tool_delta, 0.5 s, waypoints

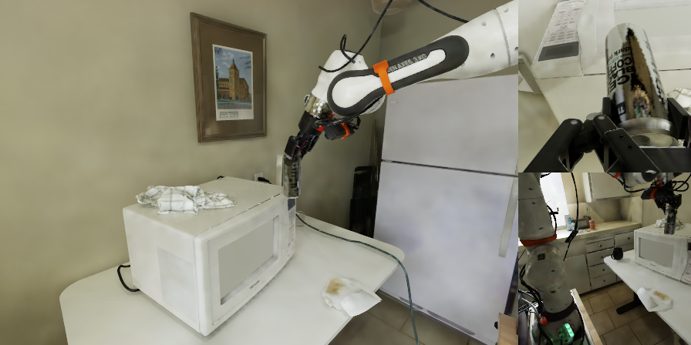R 109 149 803, -35 88 32, -66 1 -75, 56. Camera 608, 0 23 97, 100 1 0

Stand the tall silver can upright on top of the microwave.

R476501479498500498499
